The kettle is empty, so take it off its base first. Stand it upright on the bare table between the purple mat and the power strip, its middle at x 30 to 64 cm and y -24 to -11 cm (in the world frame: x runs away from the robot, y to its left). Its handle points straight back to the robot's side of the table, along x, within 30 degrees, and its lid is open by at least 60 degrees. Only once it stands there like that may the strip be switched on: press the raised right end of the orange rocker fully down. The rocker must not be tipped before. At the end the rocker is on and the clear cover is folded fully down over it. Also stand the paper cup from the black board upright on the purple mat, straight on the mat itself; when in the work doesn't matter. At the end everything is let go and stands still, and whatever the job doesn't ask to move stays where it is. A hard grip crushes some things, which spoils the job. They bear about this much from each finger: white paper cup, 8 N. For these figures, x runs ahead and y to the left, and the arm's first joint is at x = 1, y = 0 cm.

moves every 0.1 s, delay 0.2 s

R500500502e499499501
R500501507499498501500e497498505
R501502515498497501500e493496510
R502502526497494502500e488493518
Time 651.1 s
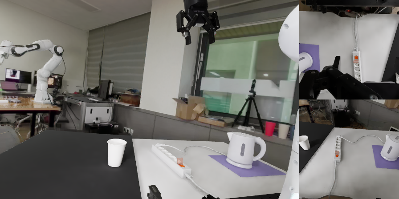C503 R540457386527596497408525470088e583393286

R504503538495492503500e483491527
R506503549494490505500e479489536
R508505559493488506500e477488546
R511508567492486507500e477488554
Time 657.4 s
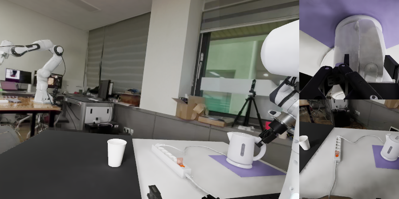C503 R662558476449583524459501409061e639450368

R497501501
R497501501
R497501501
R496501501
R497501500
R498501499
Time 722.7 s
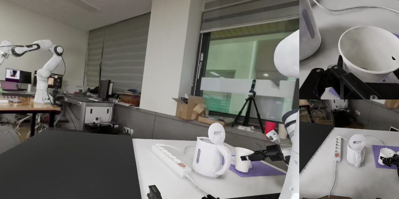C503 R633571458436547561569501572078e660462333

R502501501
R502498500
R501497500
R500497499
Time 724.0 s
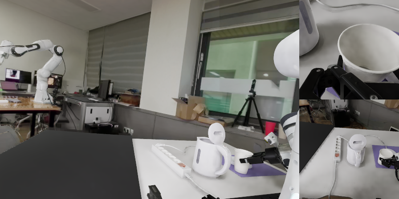C503 R633574459437547562569499572078e660465333

hold
hold
hold
hold
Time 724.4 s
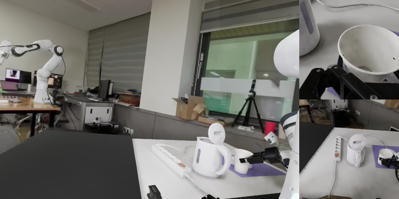C503 R632574459437547561569499572078e660464333

hold
R500501499499500501510
R500501499499500501510
R500501499499500501507
hold
R507495493
R515490486
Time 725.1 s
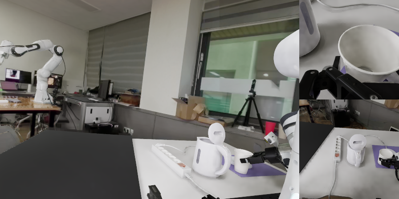C503 R632574459437547561569500572088e660464333

R521483479
R524479474
R523475472
R521474472
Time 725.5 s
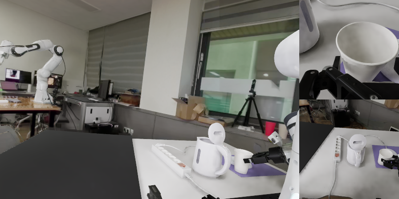C503 R637572456437548561570500572088e660462331

R517466475
R513458478
R509456484
R505458487
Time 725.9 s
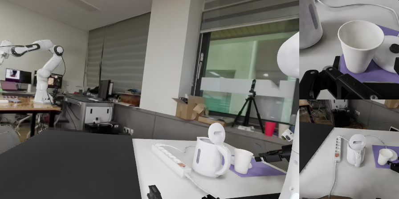C503 R645565449437548562570500571088e660455324

R501470492
R497481495e496484496
R496489498e497491499
R496493500
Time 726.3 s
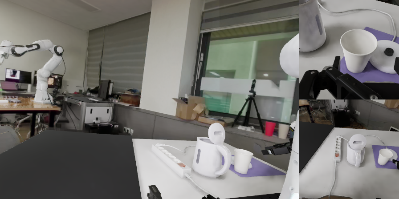C503 R648555445437549561570500572088e658447320

R497495500
R498495501
R499496501
R500497501
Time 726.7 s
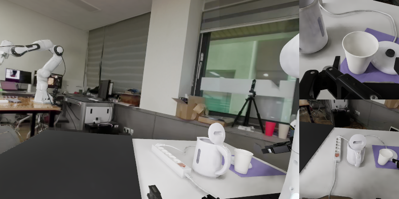C503 R647554445437548561570501572088e658445320

R501497501
R501498501
hold
hold
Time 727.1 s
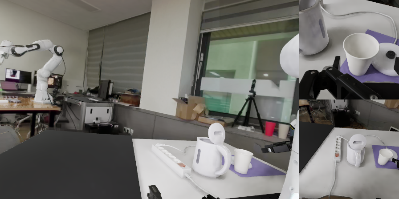C503 R646553445436547561569501572088e658445320

hold
hold
hold
hold
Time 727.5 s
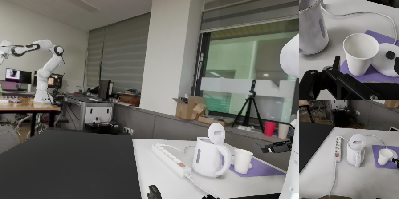C503 R646553445436547561569500572088e658445320

hold
hold
hold
hold
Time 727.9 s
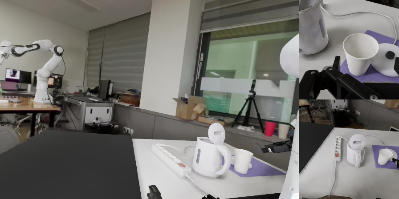C503 R646553445436547561569500572088e658445320

hold
hold
hold
hold
